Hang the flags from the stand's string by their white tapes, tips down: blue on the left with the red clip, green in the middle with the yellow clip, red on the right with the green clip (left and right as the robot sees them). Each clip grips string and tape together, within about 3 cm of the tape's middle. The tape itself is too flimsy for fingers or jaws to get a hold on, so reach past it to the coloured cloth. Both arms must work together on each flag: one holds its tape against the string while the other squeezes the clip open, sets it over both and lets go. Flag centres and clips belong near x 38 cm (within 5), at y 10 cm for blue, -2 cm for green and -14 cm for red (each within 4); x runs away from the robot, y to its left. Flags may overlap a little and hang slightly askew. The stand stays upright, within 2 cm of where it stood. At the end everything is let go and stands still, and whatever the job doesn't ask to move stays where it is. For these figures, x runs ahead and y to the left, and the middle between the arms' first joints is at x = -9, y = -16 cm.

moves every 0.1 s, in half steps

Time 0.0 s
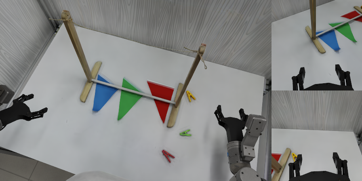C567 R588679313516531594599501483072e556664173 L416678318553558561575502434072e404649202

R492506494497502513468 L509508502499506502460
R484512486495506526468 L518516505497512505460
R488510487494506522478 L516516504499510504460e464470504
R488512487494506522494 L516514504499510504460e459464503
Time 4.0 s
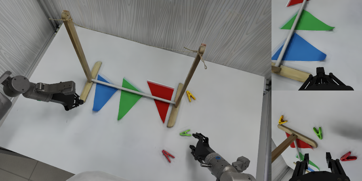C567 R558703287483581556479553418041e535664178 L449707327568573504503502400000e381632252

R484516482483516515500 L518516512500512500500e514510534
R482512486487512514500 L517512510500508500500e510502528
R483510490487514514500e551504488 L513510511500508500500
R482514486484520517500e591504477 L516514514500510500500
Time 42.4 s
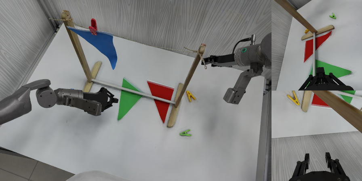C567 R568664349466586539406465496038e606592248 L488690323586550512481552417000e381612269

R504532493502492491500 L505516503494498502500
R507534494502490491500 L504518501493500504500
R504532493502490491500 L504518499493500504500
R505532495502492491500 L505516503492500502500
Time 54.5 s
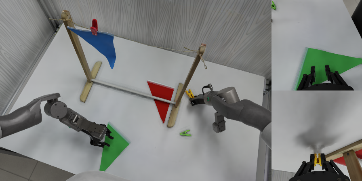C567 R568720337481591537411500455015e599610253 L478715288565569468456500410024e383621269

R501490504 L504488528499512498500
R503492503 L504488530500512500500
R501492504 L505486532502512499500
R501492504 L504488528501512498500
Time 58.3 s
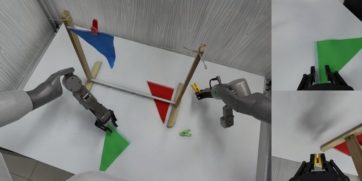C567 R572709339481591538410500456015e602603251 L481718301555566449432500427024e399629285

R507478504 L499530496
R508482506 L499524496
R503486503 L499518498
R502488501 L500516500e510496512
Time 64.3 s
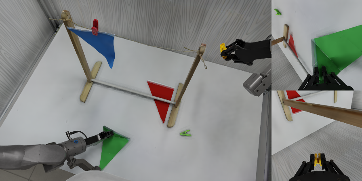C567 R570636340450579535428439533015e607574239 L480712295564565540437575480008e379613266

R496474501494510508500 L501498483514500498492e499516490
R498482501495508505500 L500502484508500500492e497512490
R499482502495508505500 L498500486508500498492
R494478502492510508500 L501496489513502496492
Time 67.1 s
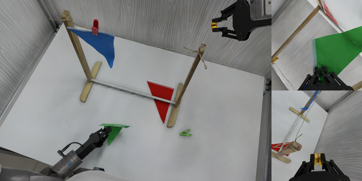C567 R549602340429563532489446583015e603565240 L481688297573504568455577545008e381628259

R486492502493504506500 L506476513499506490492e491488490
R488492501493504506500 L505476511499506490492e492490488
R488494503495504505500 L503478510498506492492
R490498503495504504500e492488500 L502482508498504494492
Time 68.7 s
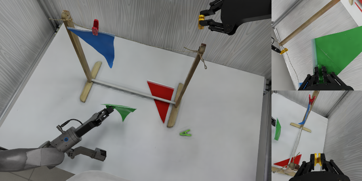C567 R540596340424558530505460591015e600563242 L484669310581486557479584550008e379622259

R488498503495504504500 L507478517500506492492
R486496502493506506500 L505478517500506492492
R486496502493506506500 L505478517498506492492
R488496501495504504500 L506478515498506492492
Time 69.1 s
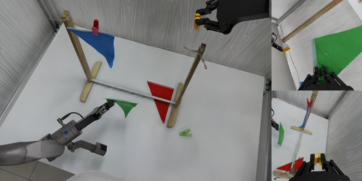C567 R538596340423556530509464593015e599563242 L485666314582483554485585551008e379621260

R488496503495504504500 L506478515500506492492
R484498502495502504500 L505478517500506492492
R484502502495502504500 L505478519500506492492
R485504504493504506500 L507478517500506492492
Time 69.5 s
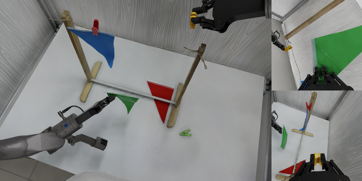C567 R535595341422555529512468594015e599563243 L486660318583478550492585552008e379621261

R485504504493504506500 L507478517498506492492
R482504503493504504500e491494505 L507476517498508492492
R482504503493504504500e491494505 L505476517500508492492
R488506503492504502500 L505478517500506492492
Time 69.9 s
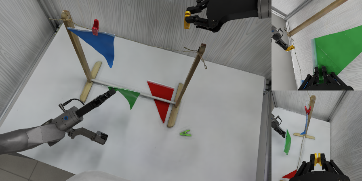C567 R531595341420553529516473595015e598562244 L488656321585474547498586552008e379621262

R488504503493504504500 L507478517500504492492
R487506504493504504500 L506476515498506492492
R485506504493504504500 L504476515498506492492
R482506503493502504500 L504474515500506494492
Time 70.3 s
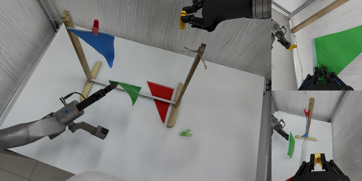C567 R529595341419552528519478596015e597562244 L489651324585471544503586551008e380621263

R482504503493502504500 L507476517500506494492
R485504504493504504500 L507474517498506492492
R485504504493504506500 L505474517498506492492
R484506502493504504500 L504476513500506492492
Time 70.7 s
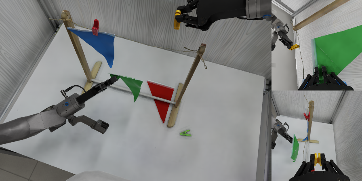C567 R526595342418550528521482596015e596563245 L490647327585468541508586551008e380622264

R482508503493504504500 L504476513500504494492
R482504503493504504500 L506476513
R484506502493504504500 L506476513497502497492
R484506502495502504500 L505478509
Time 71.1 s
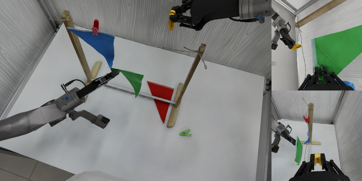C567 R522595342417549527525488596015e595563246 L490642331585466539511585551008e381622264

R486506502495502504500 L504482507
R488504503495502504500 L504484507e499504498
R490504503495502504500 L504484505499504498492e501506498
R490504503 L503488503
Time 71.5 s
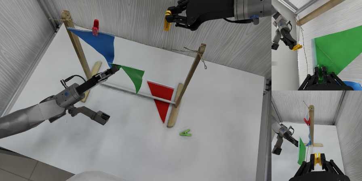C567 R520595342416548527526492596015e595563247 L491639332585465538512585551008e381621264

R491504505496504501500 L504490505
R492504502 L503492503
R492504502497502503500 L502490501
R492502502 L502492501
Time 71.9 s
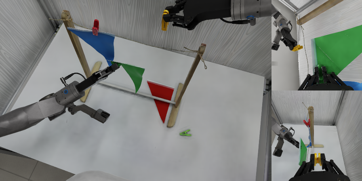C567 R519595343416547527527494596015e595564247 L491637333586465538512585552008e381621264

R494506502496502501500 L502492501
R492504502 L502492501
R492504502496502501500 L502490499
R492504502e502512506 L502490499
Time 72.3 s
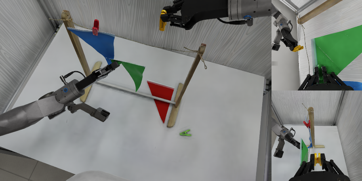C567 R517596343416547527528496596015e594564248 L491635334586465538512585552008e380620264

R494504502497502503500e504512505 L504492501
R494504502 L502492501
R495506504496502501500 L502490501
R495506504 L502492499
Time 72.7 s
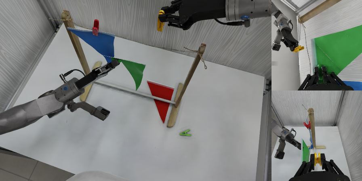C567 R516596343415546527529498596015e595565248 L492634335586465538512585552008e380620264

R495504504496502501500 L502492499
R495502504 L502492501
R497504503 L502494499
R499504502
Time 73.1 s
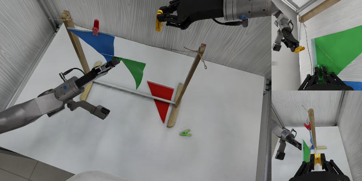C567 R515596343415546527530499596015e594565249 L492632335586465538512585552008e380619265

R499504502
hold
hold
hold
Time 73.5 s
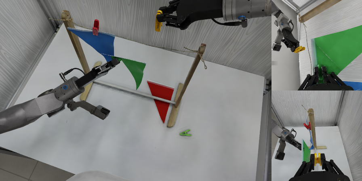C567 R515596343415546527530500595015e594565249 L492633335586465538512585551008e380619265

hold
hold
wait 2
R491504496506500500500 L502488501
R483506490512500497500 L505476505499498498492
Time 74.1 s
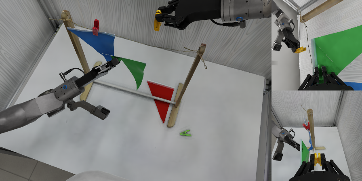C567 R515596344415545528531498595015e595565249 L492632335586465538513585550008e380619265

R479508485512498497500 L505472505
R477504486513498496500 L505472505
R478508488515500494500 L506472507500498500492
R477506486513500494500 L506472507
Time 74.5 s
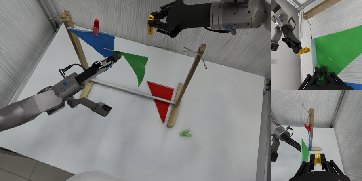C567 R510599342417545533530487594015e596564246 L493626336585464539513586550008e380617265

R477504484513498496500 L508476512501498502492
R477506486515498496500 L508482521
R480506487513498496500 L508484521
R479506485513498496500 L507492525
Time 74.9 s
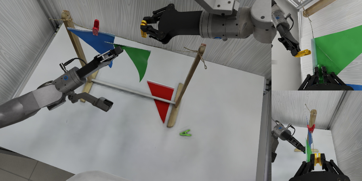C567 R505600339418544537529477593015e598563245 L495622339585465540512586550008e380618266

R477506486515500494500 L508496529
R477506486513500494500 L508498529
R477506486515498496500e507506496 L505498517
R477508486515498496500e509508495 L502500508
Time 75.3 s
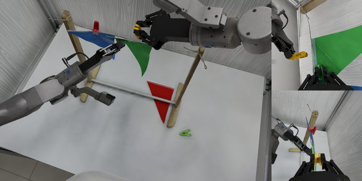C567 R501602337420543542529466590015e598563243 L496622343585465540512586550008e382621267

R477508486512498497500
R477508486513498494500
R477508486515500494500
R477508486513500496500
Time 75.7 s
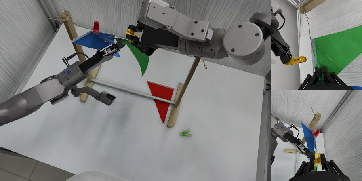C567 R496603335422541546527456586015e599563243 L496622343585465540512586550008e382621267

R490516494506498498500
R503522503
R507526509
R507522509
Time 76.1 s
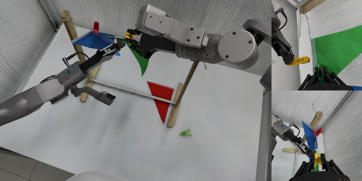C567 R496607336421541546526455585015e599564244 L496622343585465540512586550008e382621267

R505520509
R506518507
R504516505
R504514505
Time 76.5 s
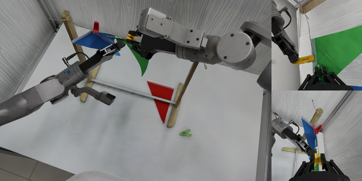C567 R497610337421541546526455585015e598566245 L496622343585465540512586551008e382621267

R504514505
R504514505
R504512505
R504506505490500503500e502516508 L499500498490498503492
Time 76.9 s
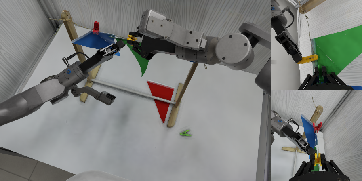C567 R497612338421542545526456586015e598567246 L496622343585466541511586549008e382620267

R504502507481500505500e499516511 L499498496481498505492
R502496508481500507500 L498496494481500505492
R502496508481500507500 L500498494481502507492
R502498506477500508500 L498498494477500508492
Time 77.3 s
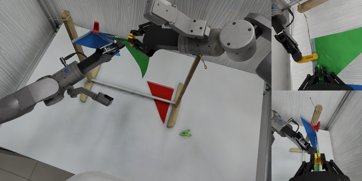C567 R498611339419544539528471591015e597569248 L496622343586476546507593536008e379614266

R502498508481500505500 L498494494481500505492
R502498508481500505500 L500494494483502505492
R502498508479500508500 L501496496479502508492
R504498507481500507500 L501494496481500507492
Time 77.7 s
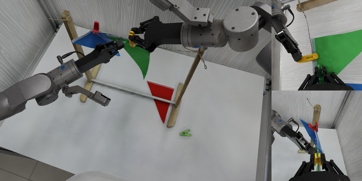C567 R498611341417545533530486595015e595570251 L496622343587487548502598522008e377607264

R504500507481500505500 L500492494481500507492
R502498508479500506500 L500496494479500508492
R502498506481500507500e492518515 L498494494483500507492
R501500504491500505500e498516509 L501494496492500502492
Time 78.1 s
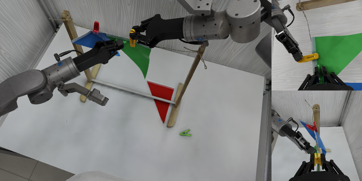C567 R499611342415546527530499595015e593572254 L496622342587497549498600509008e376601262

L501496498
hold
hold
hold
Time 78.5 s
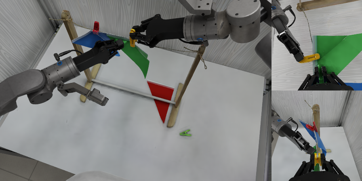C567 R499611342415545527530500595015e593573254 L496621342587498549497600509008e376601262

hold
hold
R500500500500500500524
R500500500500500500524
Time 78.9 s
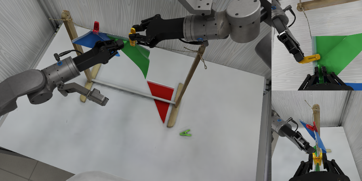C567 R499611342415545526530500595028e593573254 L496621342587498549497600509008e376601262

R500500500500500500516
hold
hold
hold
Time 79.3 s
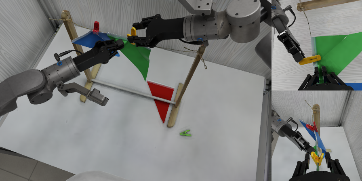C567 R499611342415545526530500595037e593573254 L496621342587498549498600509008e376601262

hold
R504494499
R508488498
R514478498 L500502500500500500514
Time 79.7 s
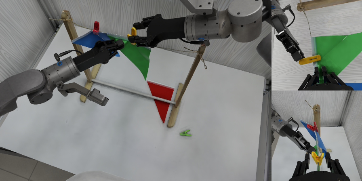C567 R500610341415545526529501596037e594572253 L496621342587498549498600509009e376601262

R516474498 L500504500500500500512
R518472497 L499506496500500500510
R519474495 L496506493
R519474495 L494506487
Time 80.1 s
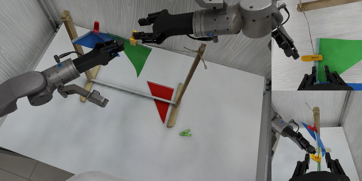C567 R503605340415545526530501595037e595571251 L495622341587497549498600509019e376600262

R517474495 L493504483
R517474495 L495504481
R520482490507498494500 L500510484496502501500
R522490483513496488500 L504516486494502502500
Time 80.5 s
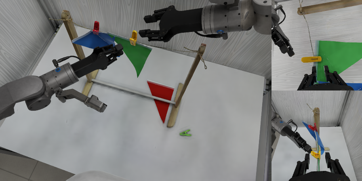C567 R507602339416547527529497596037e597569249 L495623337587498549498600508019e376597260

R521494478515492487500 L505518488494502502500
R521496478515492487500e519496478 L507518488494500502500
R521496479515494487500e519498478 L507518488494500500500
R519492478514494490500 L508516485494502500500
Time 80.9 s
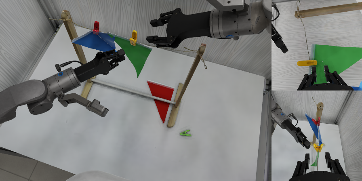C567 R511601335419552528523484596037e600567244 L496626335587500549498600504019e376597261

R521492478516492489500 L506516486494502500500
R521494478515492487500 L506518486494502500500
R521496478513492488500 L507518488494500502500
R521496478515492487500 L507518488494500502480
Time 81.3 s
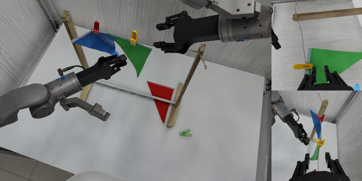C567 R515600330422556529515472595037e603565240 L497629333588502548498600500015e376598261

R523498479515492486500 L506518486492502500480
R521498478515492487500 L507518488492502500490
R521500478517490485500 L507518488492500500500
R521504479518488483500 L506520486490500501500
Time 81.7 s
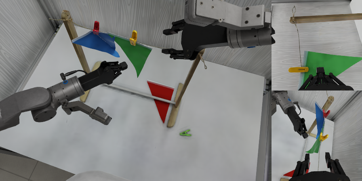C567 R519601326426560530505460592037e605564235 L499632330588504547498600494000e376599261

R519504480517488485500 L506520486490502501500
R519506480517488485500e514504482 L507520488488502501500
R521510479518486483500 L509520487488500501500
R514506484515486486500 L507516488490500501500
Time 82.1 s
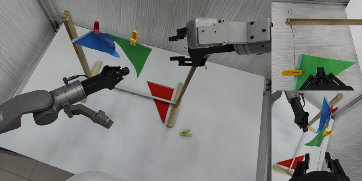C567 R523603322431565531491449586037e607563232 L500636328588508547498599487000e376600261

R514508484515486486500 L507518488487502499500
R518510483518484483500 L507522488485502500500
R516510483515488486500 L506518490488502501500
R515512486514486484500 L505518488488500501500
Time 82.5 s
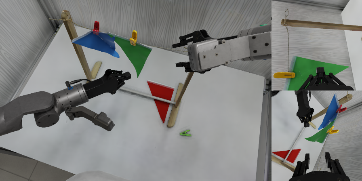C567 R526604320435569532478443579037e608563229 L501639326588512545498598479000e376601262

R517516485515482481500 L507520488485500500500
R513512488513486486500 L507518488488502501500
R512516490511486487500 L506518490488500501500
R512522490514482484500 L506522492484500500500
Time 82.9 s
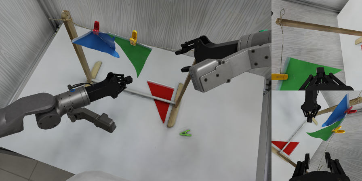C567 R529608317440574531460439568037e609563228 L502643324588517544497595468000e376602262

R510520491511484487500e506510498 L506520492485500500500
R508520492511484489500e508512500 L505518495486498502500
R510524491515480486500 L506522492484498502500
R507520490511482487500 L506516492487500499500
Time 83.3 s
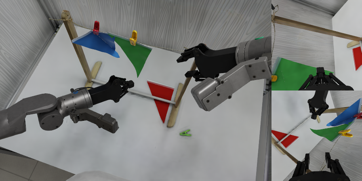C567 R531613316444577531445438556037e609564227 L503647322588522543497591458000e377604263

R508520492511484487500 L507518494487500499500
R510526493512482484500 L505524495484498502500
R506524492509482487500 L505520495484498502500
R504526493507484490500 L505516495485498500500
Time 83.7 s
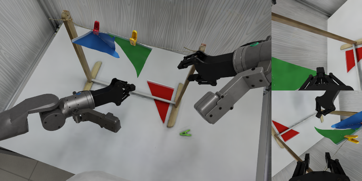C567 R533617315448580531433440543037e610565227 L504652321587527541498586448000e377606263

R505530495507482490500 L505516496487498499500
R505532495507480490500 L505520496486498502500
R505530496507482490500 L504522499486496502500
R505530496507482490500 L506518500486496502500
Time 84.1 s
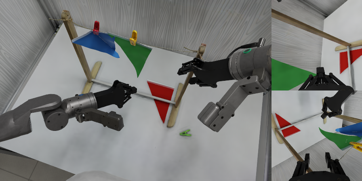C567 R535622314451582529423444530037e610566229 L505656320586532540498580440000e378609264

R505532495507480490500e507518509 L506520500486496502500
R503532495507480490500e507520509 L505518503487496499500
R500530494508482492500 L505520503485496500500
R502528493507482490500 L504522501486494502500
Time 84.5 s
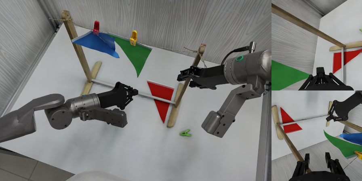C567 R536628314454584528416448517037e611569230 L506659320585536539500574432000e378612265

R503528495506482490500 L506520500488494501500
R501528496506480492500 L506520498485496500500
R501530498507482494500 L506520500485496500500
R503530497505484495500 L505520505488494501500e508532498
